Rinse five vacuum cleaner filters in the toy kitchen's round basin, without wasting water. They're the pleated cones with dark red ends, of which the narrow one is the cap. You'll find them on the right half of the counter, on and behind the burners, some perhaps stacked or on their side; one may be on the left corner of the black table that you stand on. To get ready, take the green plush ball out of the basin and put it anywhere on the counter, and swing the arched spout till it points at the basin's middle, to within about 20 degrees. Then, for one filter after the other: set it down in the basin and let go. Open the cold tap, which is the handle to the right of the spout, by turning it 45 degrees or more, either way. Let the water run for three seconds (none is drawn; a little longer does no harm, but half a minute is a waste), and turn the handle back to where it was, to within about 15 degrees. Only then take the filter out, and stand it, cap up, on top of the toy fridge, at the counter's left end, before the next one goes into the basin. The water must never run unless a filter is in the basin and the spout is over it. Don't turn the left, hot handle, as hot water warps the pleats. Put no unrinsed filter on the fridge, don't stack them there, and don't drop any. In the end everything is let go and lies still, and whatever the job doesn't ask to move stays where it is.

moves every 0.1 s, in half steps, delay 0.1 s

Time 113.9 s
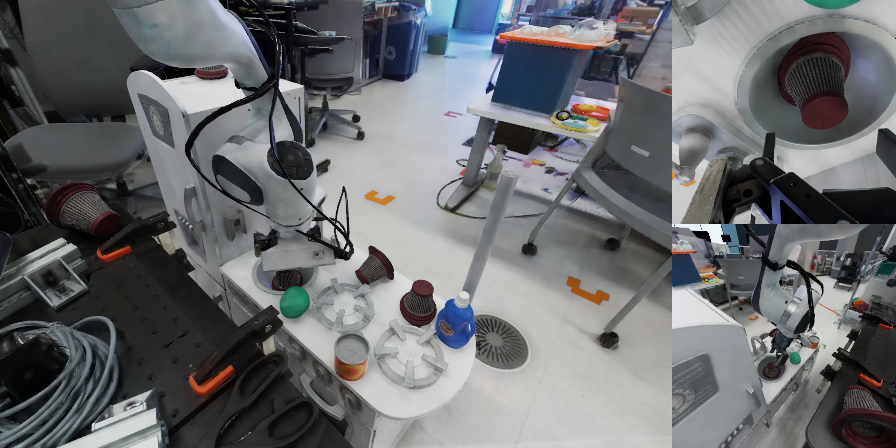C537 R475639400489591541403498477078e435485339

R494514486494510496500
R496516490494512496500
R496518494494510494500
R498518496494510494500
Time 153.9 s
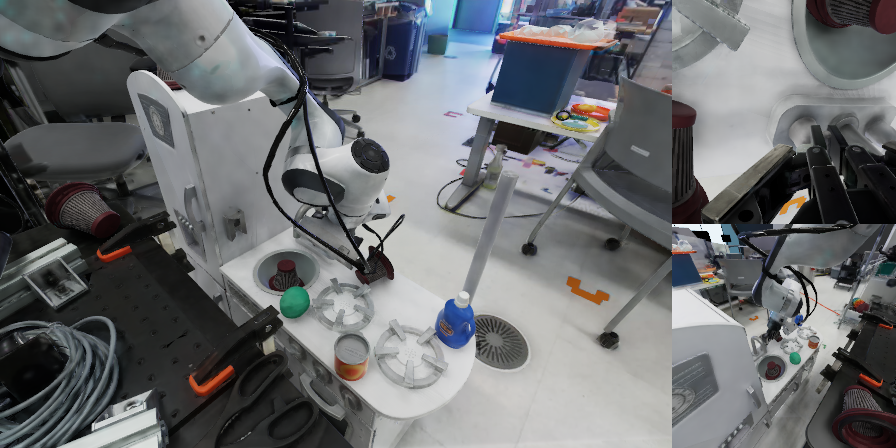C537 R500640412482589542416463540009e439504336

R494498500498510498491
R494498500498508498491
R496498500498506498491
R496498500
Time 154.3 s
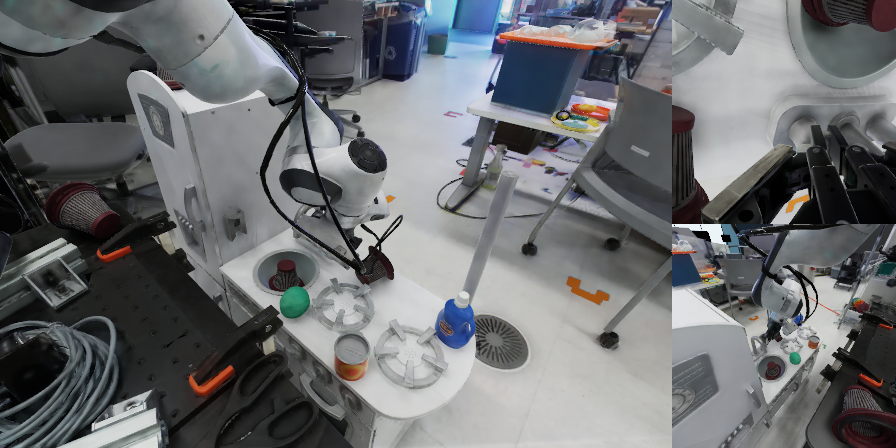C537 R500640412483589543417463543009e439503336

R496498500
R496498500
R496498500
R496498500
R496498500
R496498500
R496498500
R496498500
R496498500
R496498500
R496498500
R496498500
R496498500
R496498500
R496498500
R496498500
R496498500
R496498500
R496498500
R496498500
R496498500
R496498500
R496498500
R496498500
R496498500
R496498500
R496498500
R496498500
R496498500500498494491
R498498498502490492491
R502498498504476484491
R504498496508464478491
R506498496509454474491
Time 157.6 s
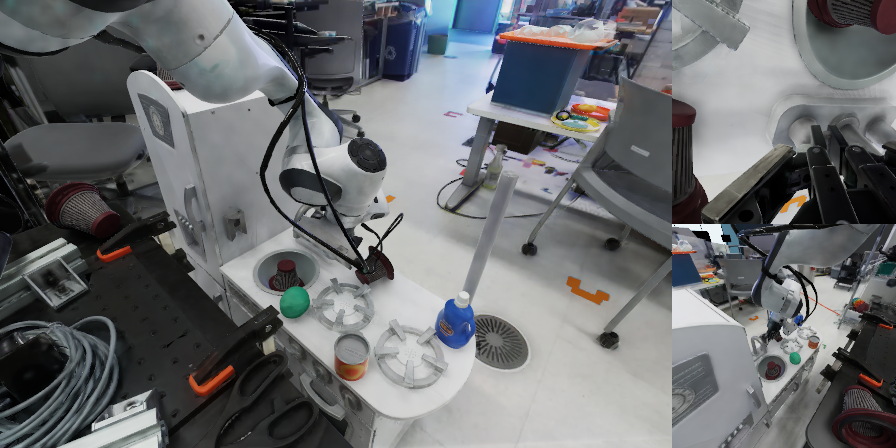C537 R500640412483589542414466538009e440503336

R508498496509450474491
R510498496509448472491
R510498498509446472491
R510498498509446472491
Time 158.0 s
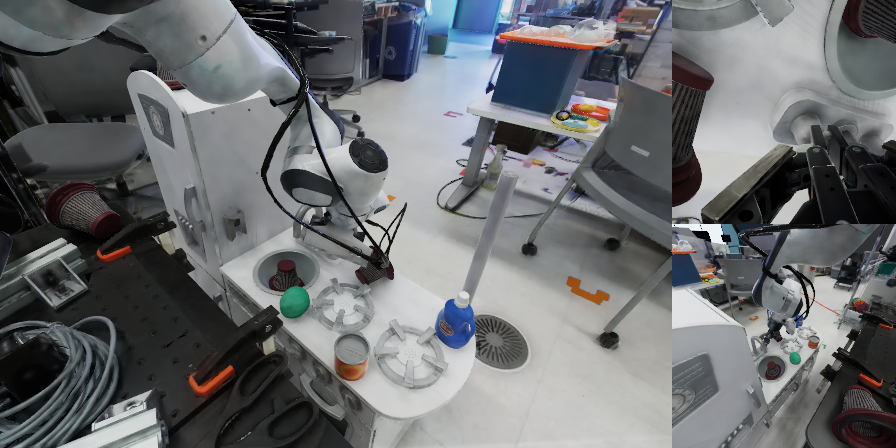C537 R501640412483589542405474519009e440503336

R512500498509444472491
R512500500511444472491
R512500500511444472491
R512500502511444472491
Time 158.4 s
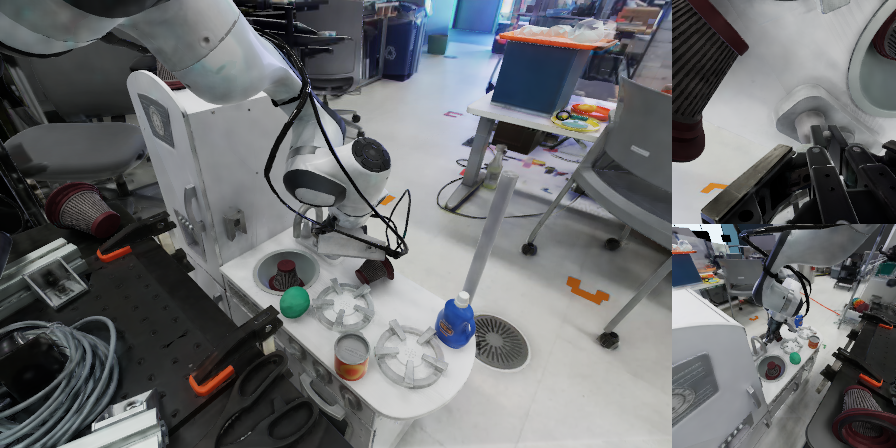C537 R502640412484589542401487489009e441504335

R512500502511444472491
R510500504509444472491e522502486
R510500504509444474491e522504486
R510500506511446474491
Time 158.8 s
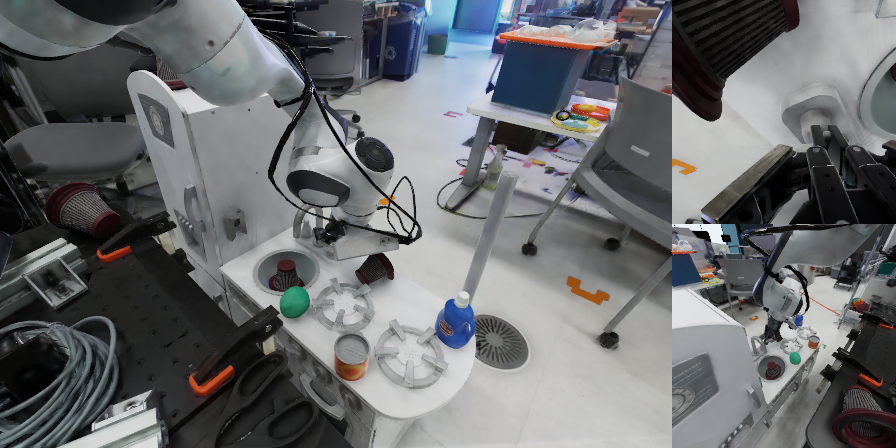C537 R504640412484589542407500464009e442504334

R510500506511446474491
R508500506509454476491
R506500506508462480491
R504500504506474486491
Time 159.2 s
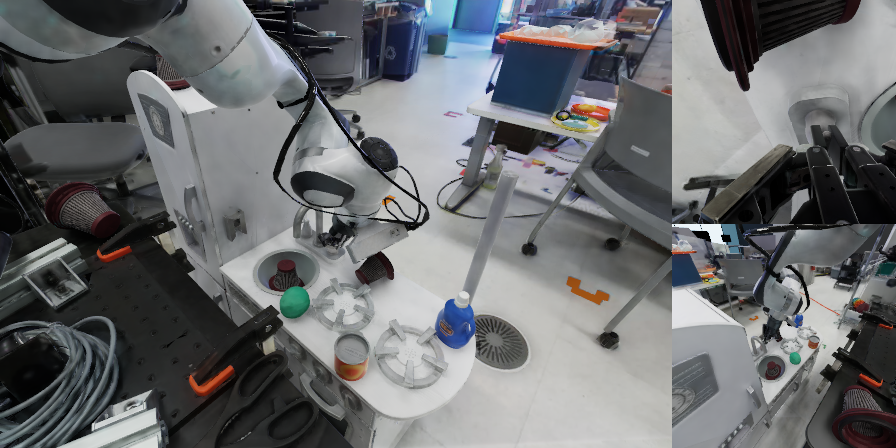C537 R505639412483589542418511443009e444505332

R502502504504482490491
R502502502504488494491
R502502502502492494491
R500502502502494496491
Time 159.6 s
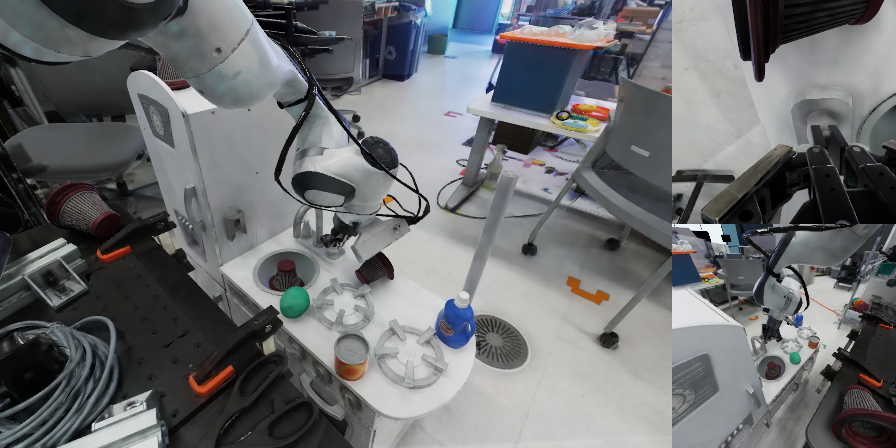C537 R505639413484589542423515438009e444506332

R500502502502494496491
R500502502502496496522
R500502502502498498522
R500500502502500498521
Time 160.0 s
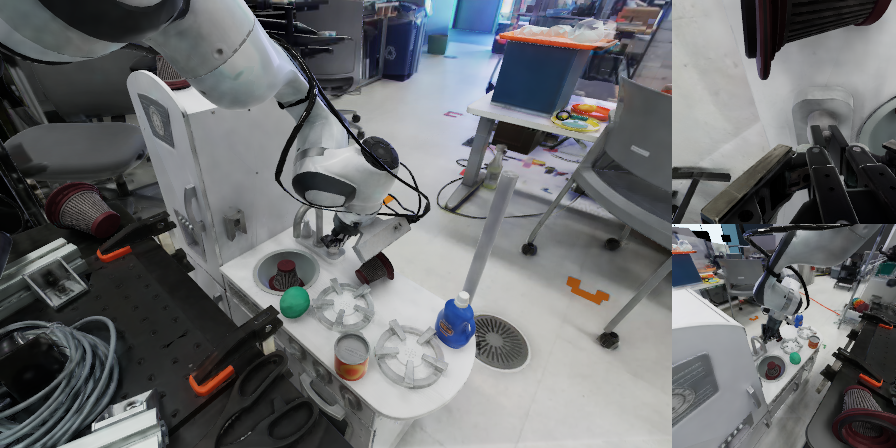C537 R505640413483589542425516436014e445506332

R502498502500502500512
R502496502
R502496502
R502496502
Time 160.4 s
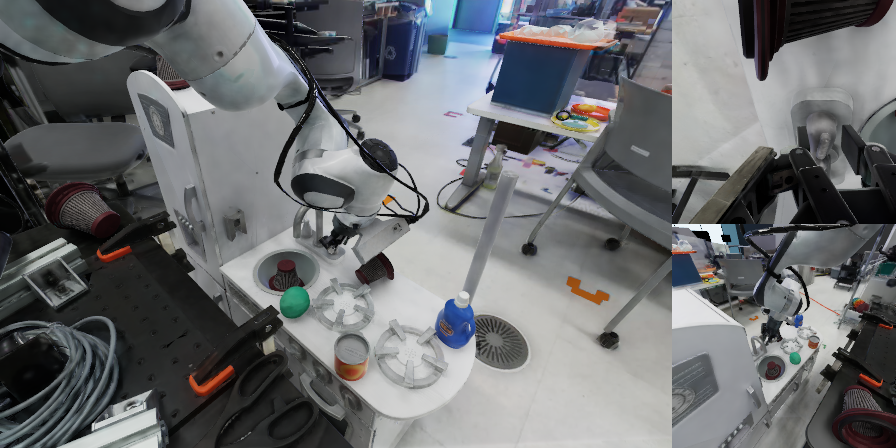C537 R505640413484589542425517436031e445506332

R502496502
R502496502
R502496502
R502496502
hold
R504478488498508502500
R505460476496514504500
R487450452494522506500
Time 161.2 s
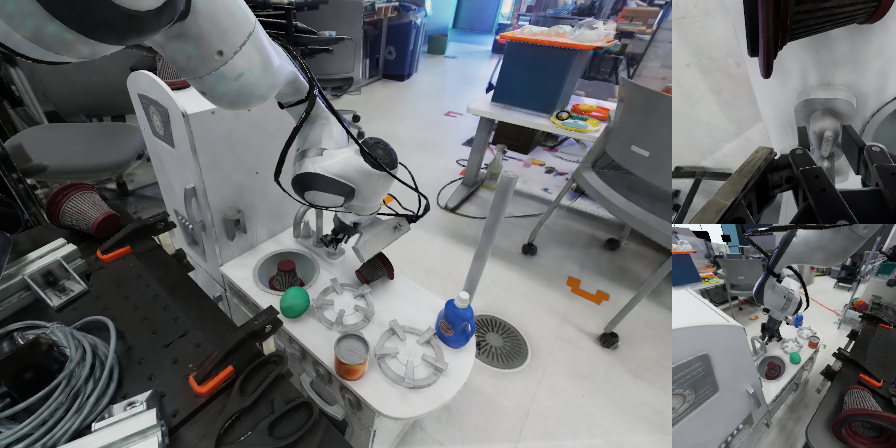C537 R506639413485589543424517437031e445505332

R466446431492528508500
R450450427492528508500
R422464426492528510540
R402476428492526510540
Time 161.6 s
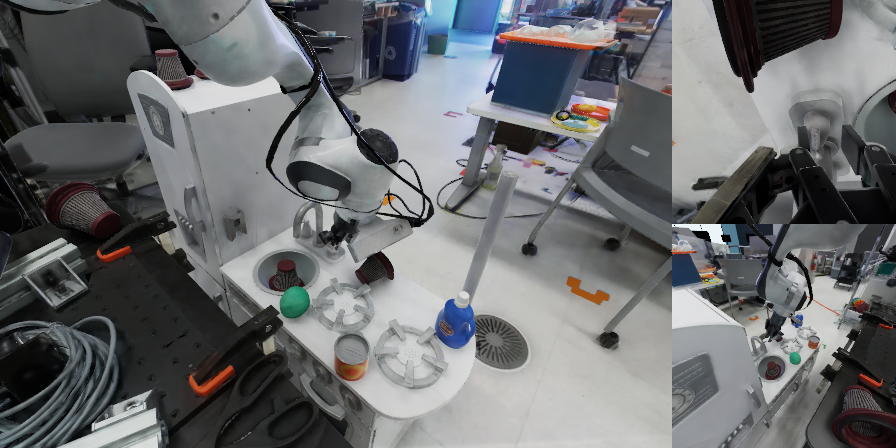C537 R506634407488590543415513448032e445495333

R396484430492526508540
R389492440490524506535
R389498450490524506526
R391500460492524506518
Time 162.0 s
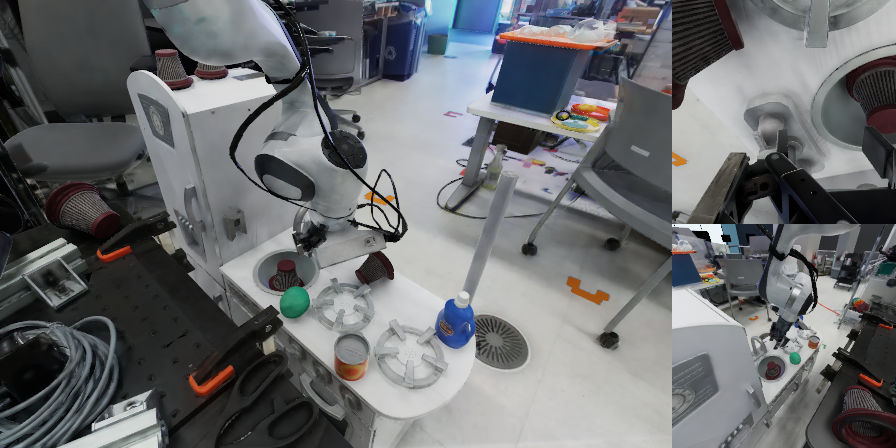C537 R494634400489590541408507462065e443485335

R405508474492522506509
R424514482492520504500
R444516487494518502500
R458516491494518502500
